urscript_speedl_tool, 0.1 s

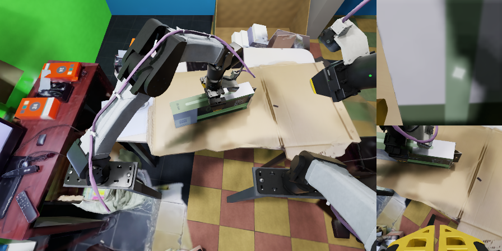R 280 331 260, -23 86 46, 90 1 43, 0. L 78 619 417, 0 100 -1, 28 -1 -96, 87. Camera 742, -3 90 43, 100 3 0

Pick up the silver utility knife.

speedl(in_tool([0.000, 0.000, 0.000, 0.00, 0.00, 0.00]), a=5) # right
rq_move(255) # right
speedl(in_tool([-0.003, -0.008, -0.085, -0.01, 0.02, -0.03]), a=5) # left
rq_move(14) # left
